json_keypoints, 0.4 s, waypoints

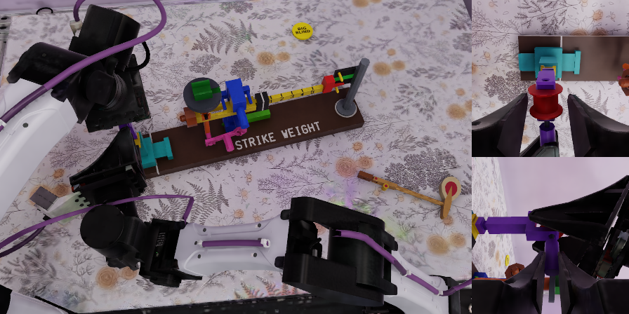R 287 181 193, 97 26 -3, 2 4 100, 14. L 332 185 185, 49 9 -87, 19 -98 1, 41. Camera -47 19 813, 42 -2 -91, -7 -100 -1
{"right": {"points": [171.2, 150.6, 195.7, 286.8, 180.7, 175.4, 287.5, 182.0, 209.7]}, "left": {"points": [273.4, 175.2, 289.2, 338.1, 155.5, 185.5, 326.6, 215.5, 184.9]}}

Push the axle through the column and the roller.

{"right": {"points": [174.0, 151.4, 194.4, 289.5, 182.8, 181.5, 289.9, 183.3, 201.5]}, "left": {"points": [273.2, 176.1, 289.5, 338.5, 156.8, 186.0, 326.7, 217.3, 185.6]}}
